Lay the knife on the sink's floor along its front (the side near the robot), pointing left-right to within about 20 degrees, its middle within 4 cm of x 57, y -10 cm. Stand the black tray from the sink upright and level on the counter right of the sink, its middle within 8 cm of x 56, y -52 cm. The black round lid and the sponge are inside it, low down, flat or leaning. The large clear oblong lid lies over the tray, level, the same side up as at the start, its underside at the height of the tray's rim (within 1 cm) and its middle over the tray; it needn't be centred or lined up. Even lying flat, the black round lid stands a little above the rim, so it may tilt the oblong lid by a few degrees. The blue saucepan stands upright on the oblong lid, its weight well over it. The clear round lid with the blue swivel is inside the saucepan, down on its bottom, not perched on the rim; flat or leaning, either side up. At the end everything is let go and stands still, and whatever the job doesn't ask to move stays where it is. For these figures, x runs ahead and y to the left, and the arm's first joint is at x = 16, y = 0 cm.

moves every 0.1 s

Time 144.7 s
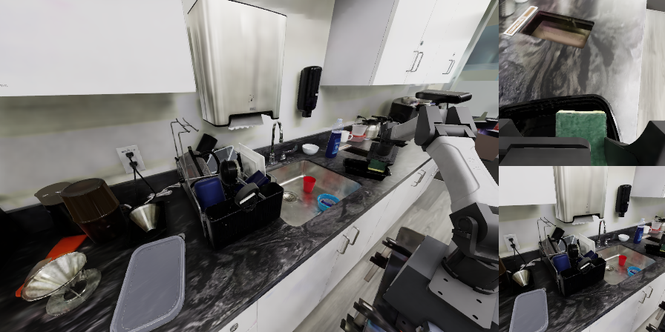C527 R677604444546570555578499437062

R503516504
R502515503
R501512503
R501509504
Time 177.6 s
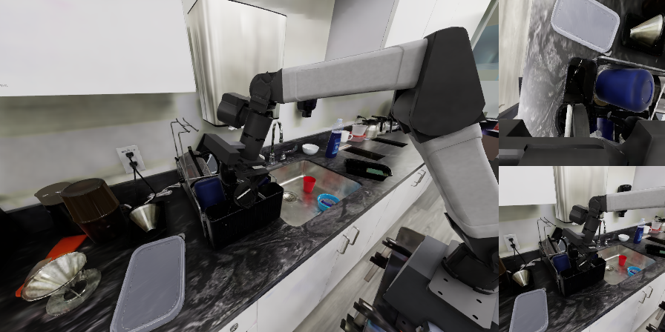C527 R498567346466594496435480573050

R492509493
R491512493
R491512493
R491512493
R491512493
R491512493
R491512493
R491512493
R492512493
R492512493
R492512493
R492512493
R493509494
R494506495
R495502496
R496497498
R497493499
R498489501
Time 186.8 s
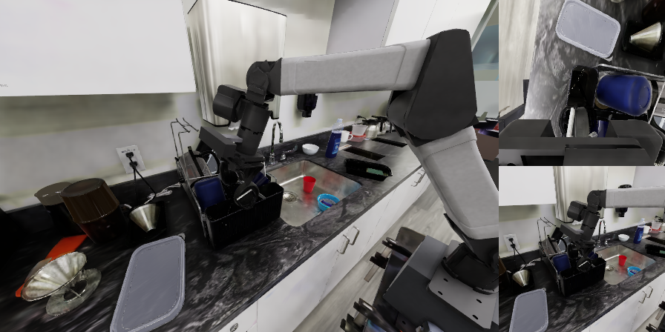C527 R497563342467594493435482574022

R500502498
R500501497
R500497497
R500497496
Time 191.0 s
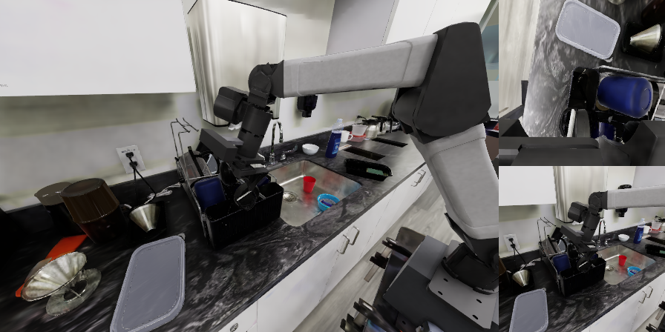C527 R497564341465594494435481573054

R500504500
R501504500
R501504500
R500504500
R500503500
R500503500
R500503500
R500503500
R500503500
R500503500
R500503500
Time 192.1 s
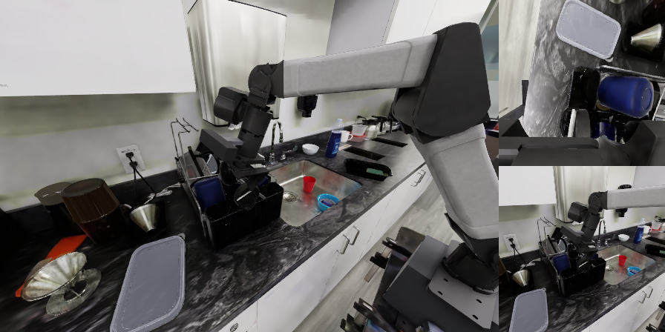C527 R497564341466594494435481573054

R500502500
hold
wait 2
R500502500
R500503499
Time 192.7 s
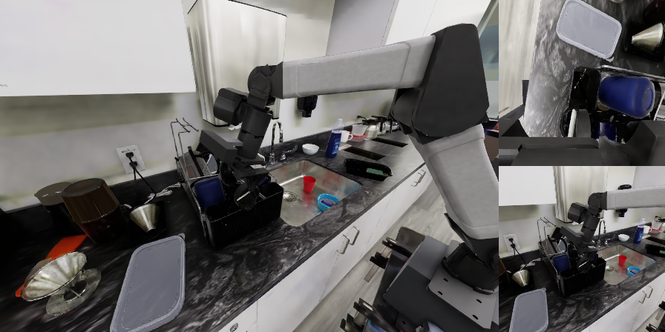C527 R497564341466594494435481573054

R500505498
R500508497
R501511497
R501514496
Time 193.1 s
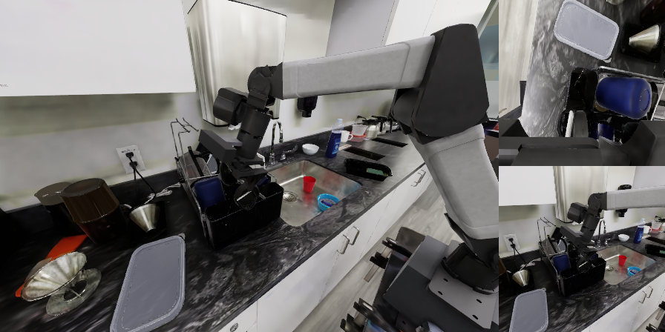C527 R496565342464593495435479573054

R501516496
R502516495
R502514495
R502514495
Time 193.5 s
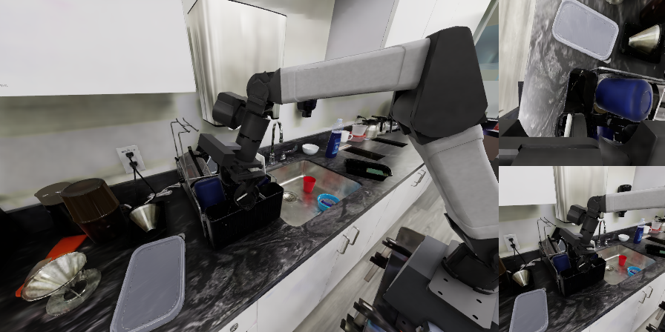C527 R495567342464593495435479573054

R502513495
R503512495
R503510495
R504509495
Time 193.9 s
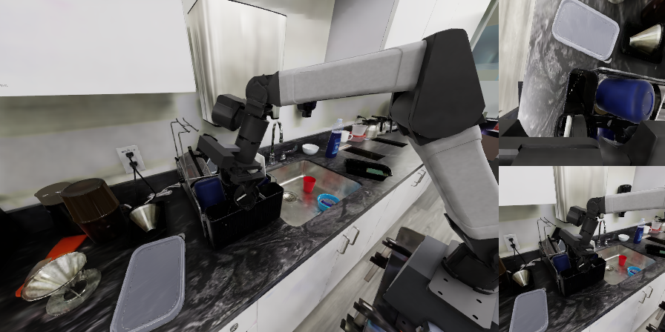C527 R495567342464593495435479573054

R504509495
R504509495
R503507496
R502503498
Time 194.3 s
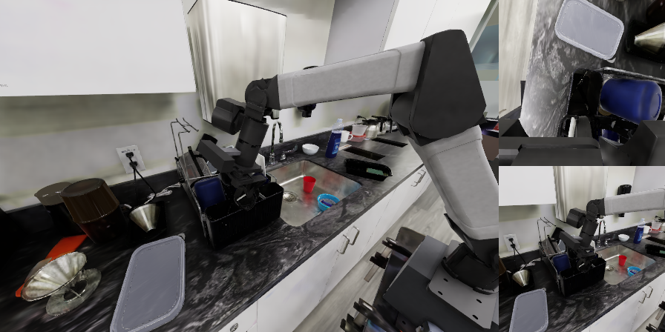C527 R496569341466594494434481573054

hold
hold
hold
R500499500501501501460
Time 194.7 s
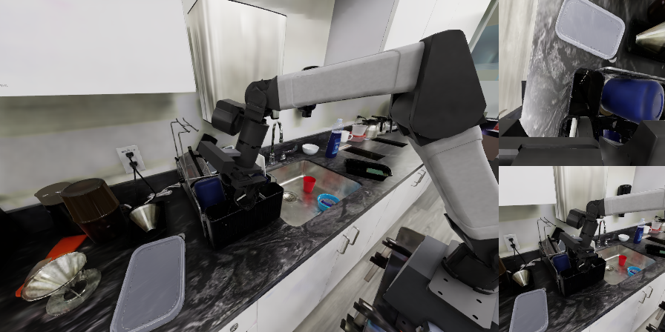C527 R496570341466594494435481573047

R500499500501500501460
R501498500501500500461
R501497500501500500467
R501497501501500500467
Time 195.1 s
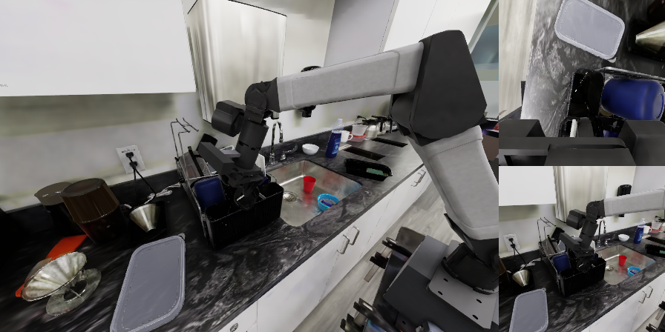C527 R496570341466594494435481574033

R501497500501500500467
R500497500
R500497500
R500497500
R500497500
R500497500
R500497500
R500497500
R500497500
R500497500
R500497500
R500497500
R500497500
R500497500
R500497500
R500497500
R500498500
R500498500
R500498500
R500498500
R500498500
R500498501
R500498501
R499498501
R500498501
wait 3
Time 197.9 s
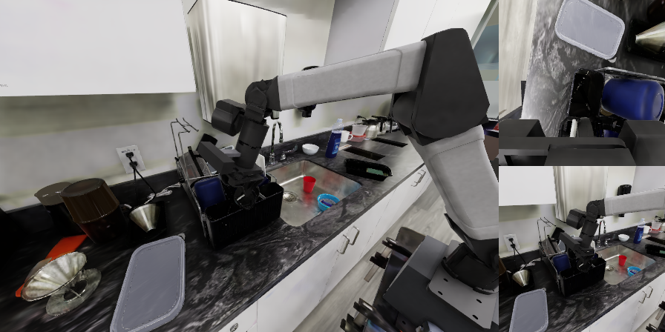C527 R496570340466594494435481574033

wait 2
R499498501
R499496500
R499489501
R497482501
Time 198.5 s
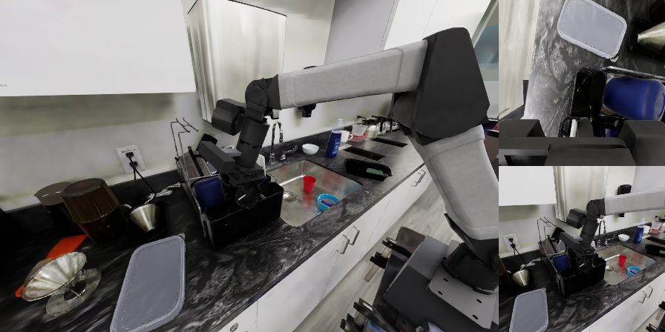C527 R497569340468594493435483574033

R495475502
R491473503501500503490
R491477503
R492485503
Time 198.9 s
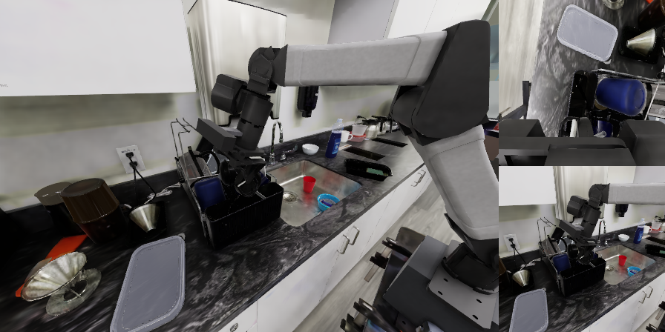C527 R497557340465593494435480573033

R496494503499502500490
R498500503499503499490
R502505504498505498490
R504504504498507498490
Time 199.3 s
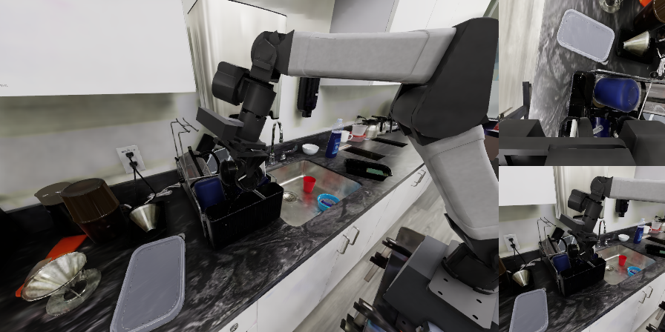C527 R498553339464593495436480574033

R507503505498510499490
R512501505498512500490
R521501507497516500490
R528499510497519501490
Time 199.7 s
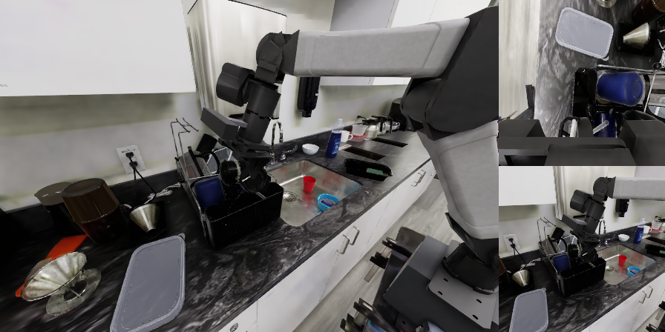C527 R501554339464593496444482581033

R535499514496524502490
R539500514496527502490
R542501513495529501490
R542503512495529501490
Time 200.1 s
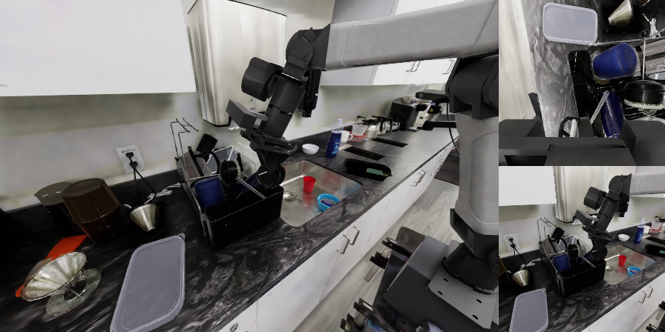C527 R514552342461592502466483592033

R541504512495530502490
R541504512495530502490
R541504512494530502490
R540504512494529503490
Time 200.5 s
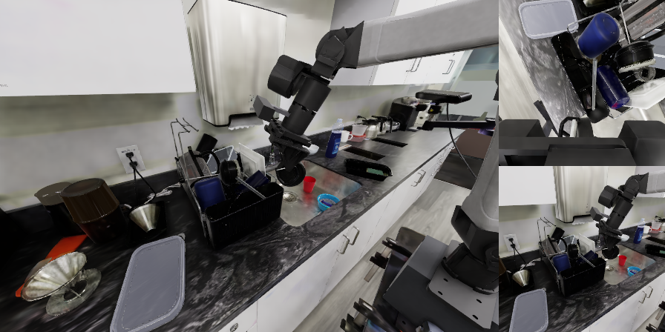C527 R527551345460591510493486599033

R539506513495529503490
R538507514495529503490
R537508515494529503490
R537509517494529504490
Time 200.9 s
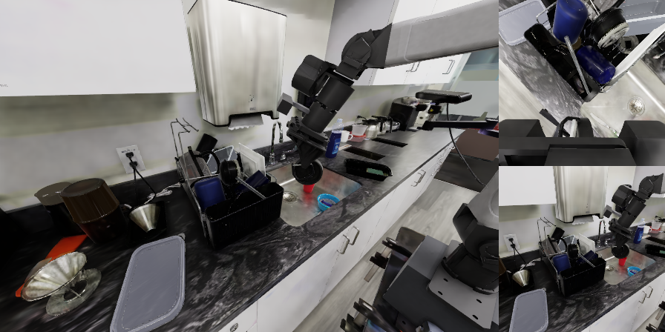C527 R540552349460590518522490597033

R536510518494529504490
R535510518494528504490
R534511519495528504490
R534512520495528505490
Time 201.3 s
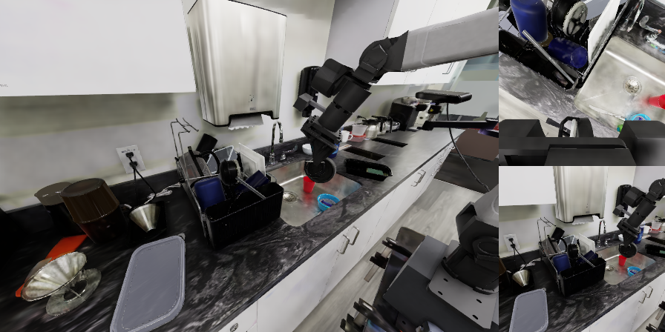C527 R551553355461588526549496587033

R534514522495528505490
R533515523494527505490
R531516523494527506490
R530516523494526507490
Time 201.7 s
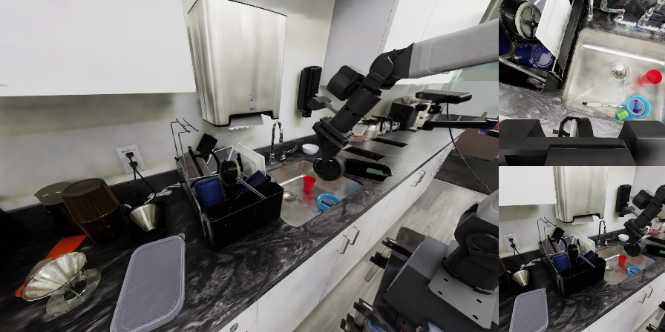C527 R563556363465587535572501569033

R531516523494526507490
R530516524494526508490
R528516524495526509490
R527517523494525509490
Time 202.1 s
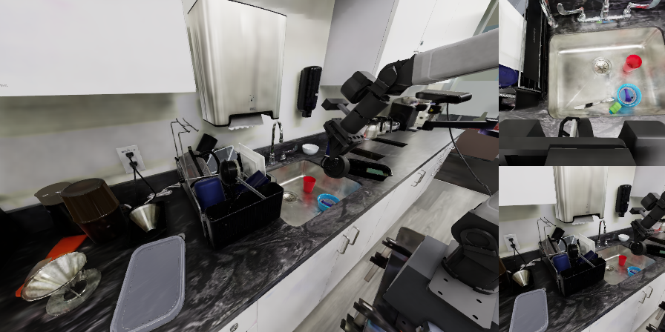C527 R574558373471585544588507546033

R527519522493525509490
R527521523493525510490
R527526523492525510490
R528529522491525511490
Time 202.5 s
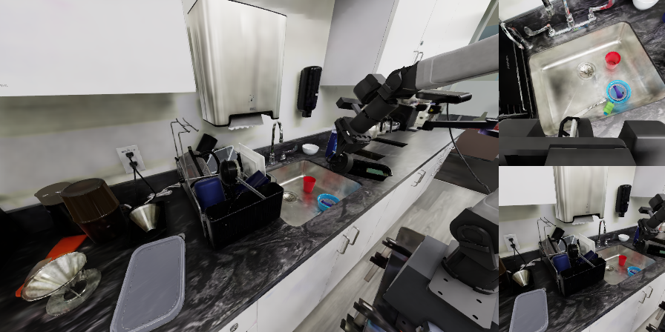C527 R584559381476582552597514521033

R527529522492525511490
R527528522493525512490
R527528522493525512490
R528529522493525512490
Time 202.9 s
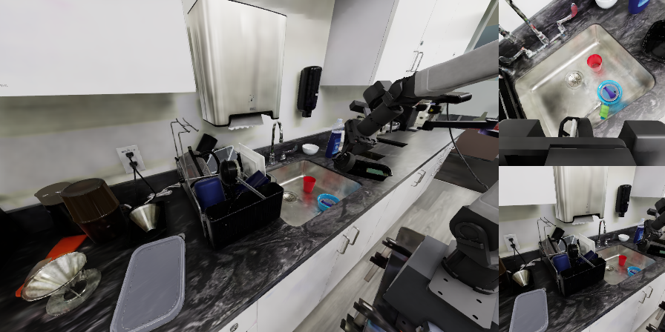C527 R594563390483580557597524495033

R528529523493525513490
R528528523494526513490
R529527525495526513490
R529524526496526513490
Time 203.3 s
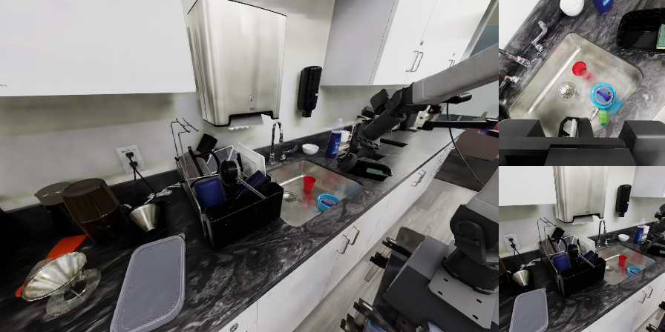C527 R604568397490580560590533470033

R531523528497526513490
R531521530499526513490
R522514525500519509490
R521511523500518508490
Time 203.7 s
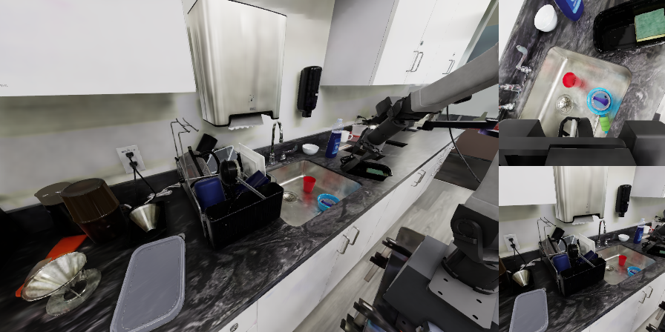C527 R612573403496579561577541452033

R520510524500517508490
R523511526501517508490
R519512520500514506490
R516512517499512505490
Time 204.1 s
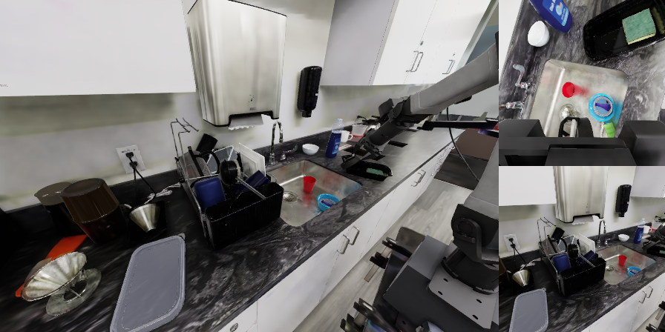C527 R616574407500578562568546442033

R515511517499511505490
R516511517500510504490
R516511516500510504490
R514511515500509504490
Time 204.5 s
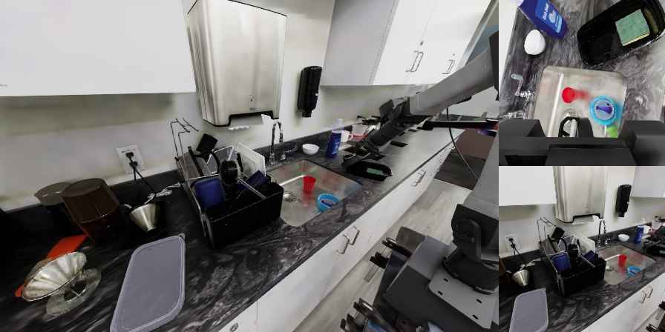C527 R619575410502578563562548438033

R512511513500507503490
R512510513500507503490
R513511514499507503490
R512511513499506503490
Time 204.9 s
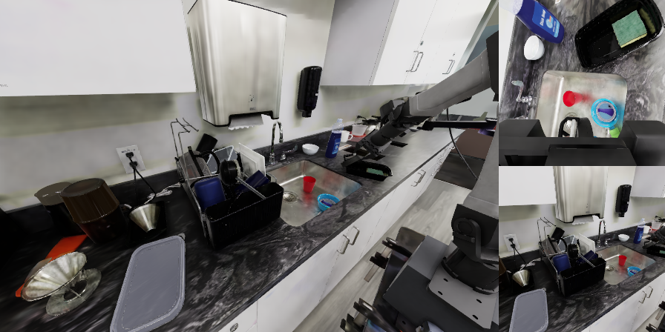C527 R620575412503577563558550436033

R511511511499505502490
R509510509499504501490
R508510509499503501490
R507510509499503501490
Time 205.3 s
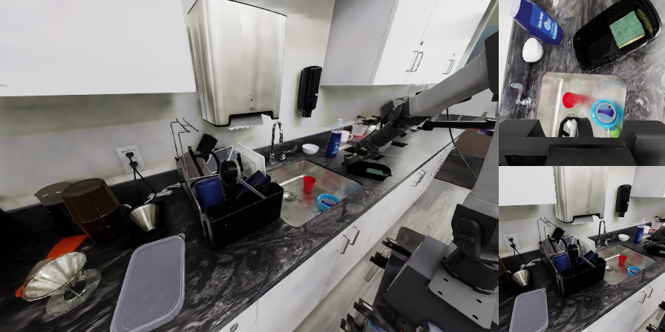C527 R621575412504577563557550435033

R507510509499503501490
R506509506499503501490
R504505503
R502501502
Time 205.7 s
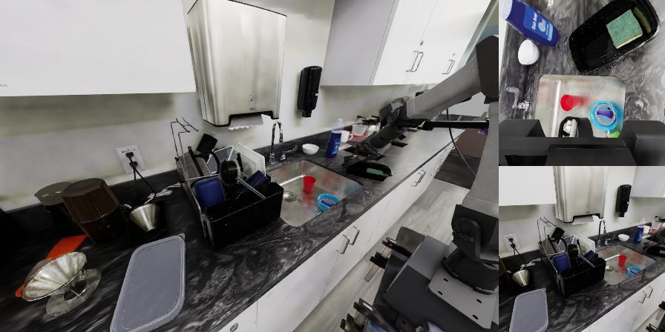C527 R622578414505578562554550433033

R501499502
hold
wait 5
R502501501500501501490
R504502503500502501490
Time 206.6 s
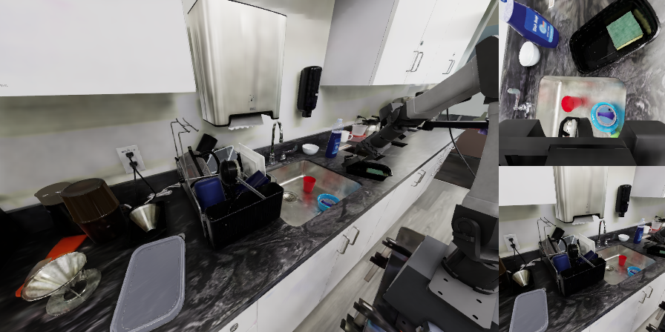C527 R623578414506578562554550432033

R509503508501506503490
R513503512502509504490
R521505518503515506490
R526506521503518508490
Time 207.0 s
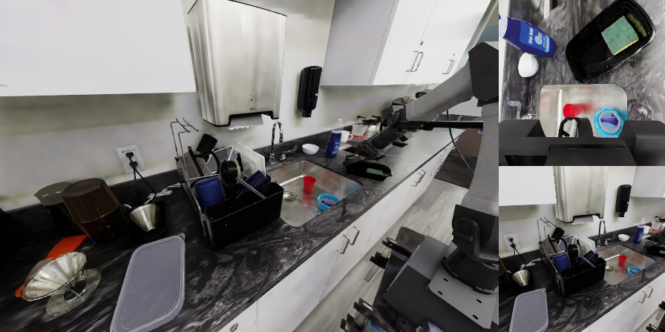C527 R628580419509577564545554429033

R529508523504521509490
R530508524504522510490
R529508524505523511490
R530507525506523511490
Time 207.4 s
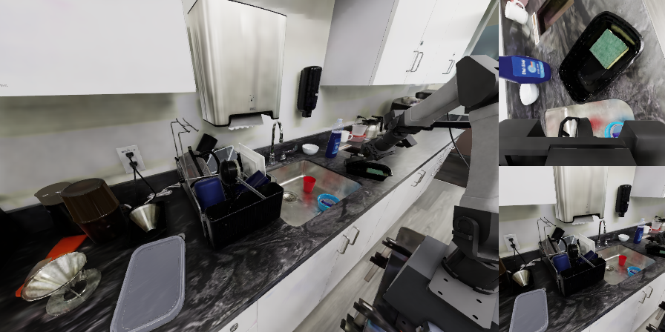C527 R638583427517575564523560424033

R530507525506524511490
R530507525506524511490
R531507526507524511490
R531507526508523511490
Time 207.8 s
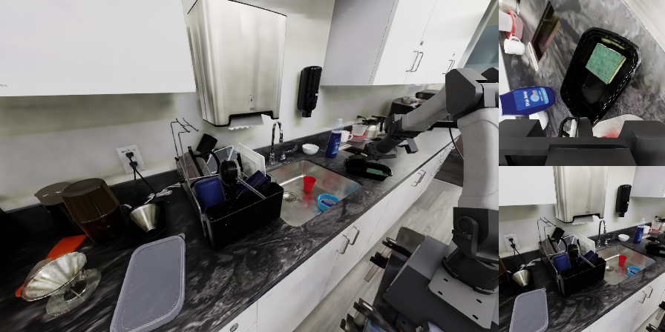C527 R649586436525573564498567425033

R532508525508523511490
R531509524508523511490
R528515525507521510490
R526521525507518508490
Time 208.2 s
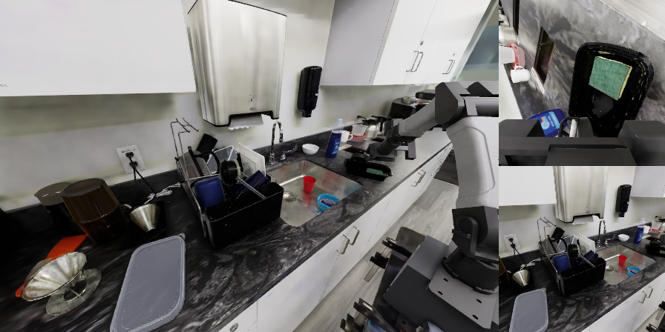C527 R659590445532570564476571434033

R519520519505514506490
R512524511502509505490
R507524508501505503490
R504524506
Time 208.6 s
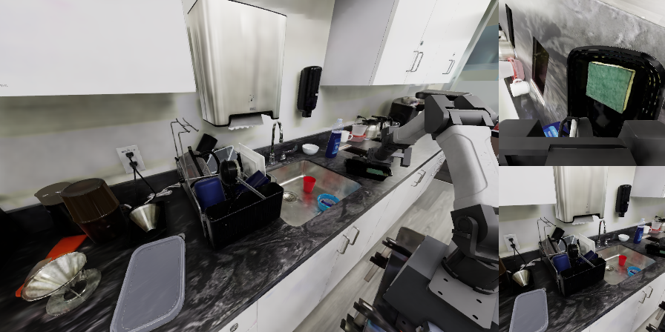C527 R663599449535570563467572439033

R502526503
R500522500
R500517500
R500508500
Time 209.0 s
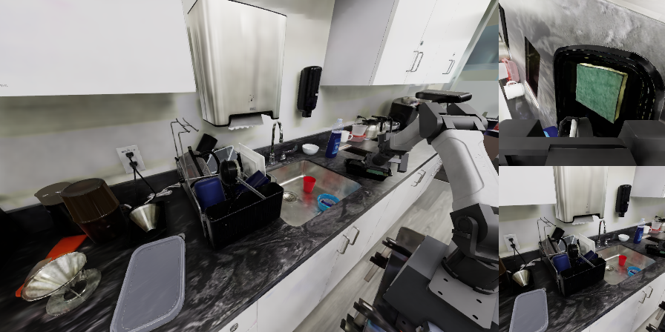C527 R663605449535570562466571439033

R500502500
R500500501
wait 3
R500501500500500500514
R500501500500500500511
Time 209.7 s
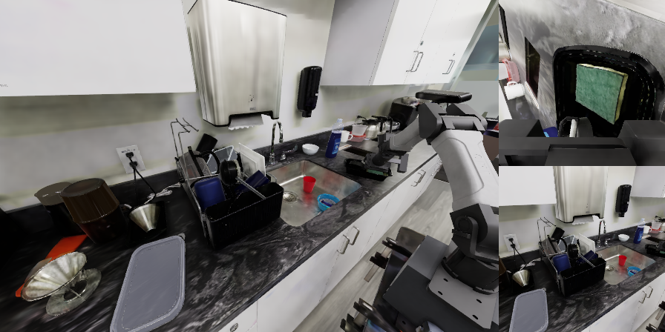C527 R663605450535570562466572439039

R500501500500500500511
hold
R500502499
R500502499
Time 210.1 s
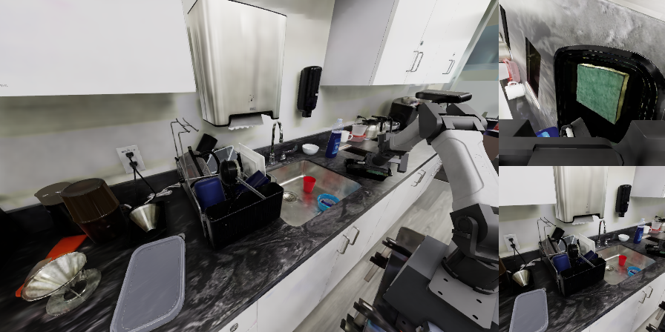C527 R663605450536570563466572439044

R499501498
R498499497
R497496495
R495493492
R493486487
R490478483
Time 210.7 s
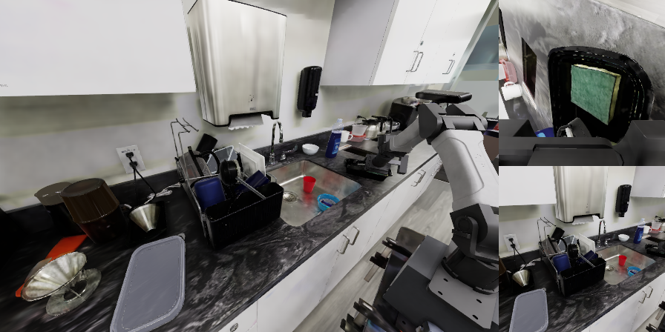C527 R662607447535571561465570438044

R490464485
R490454487
R490455489503499499500
R489461489
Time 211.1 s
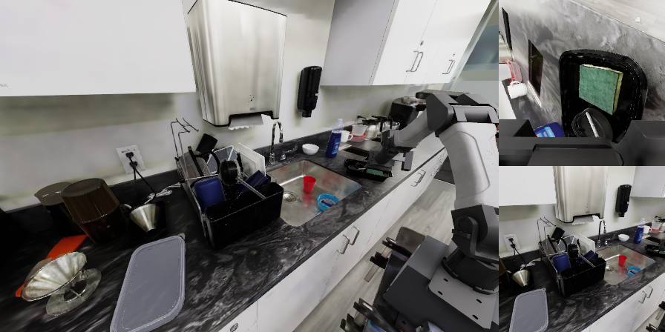C527 R661599444536570562466572439044

R490471490
R489478490
R490483492
R491485493
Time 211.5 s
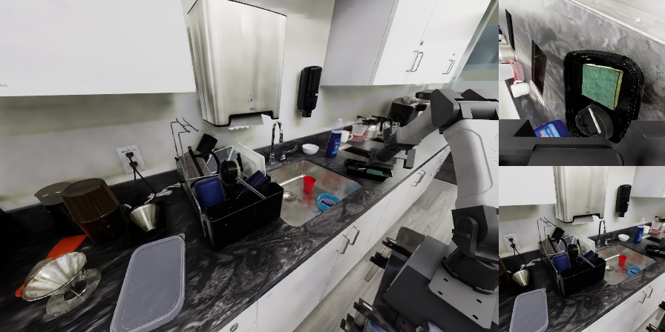C527 R661597443536570562465571439044

R492484495
R491483495
R492483495
R492483495
R494483498
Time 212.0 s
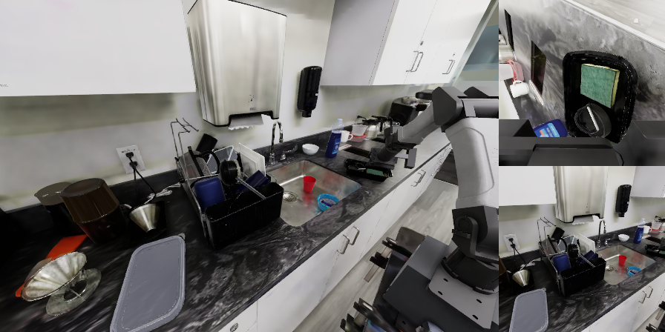C527 R660595441536570562465571439044

R496487500
R498495499
R498503499
R497506498
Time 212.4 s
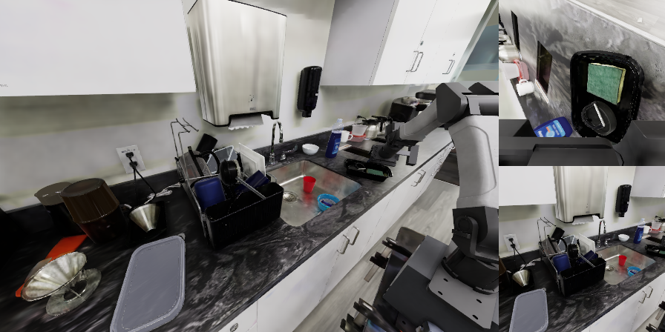C527 R660591441536569563466572440044

R498505499
R498504500
R498502501
R499502501
R499502501
R499502501
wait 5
R499501499
R498501498499500499500
R495501494499498499500
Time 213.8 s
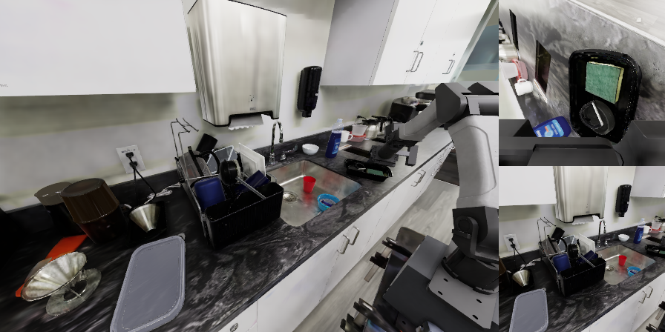C527 R659592441536570562466572439044

R492501490499497498500
R483498480499494497500
R475489474500490495500
R470479472502488494500
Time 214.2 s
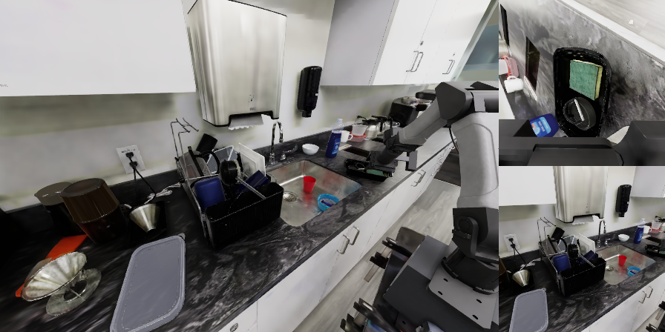C527 R654596433534572561469570435044

R479477484503490495500
R478480483502489495500
R474485478501488495500
R468488470500486495500
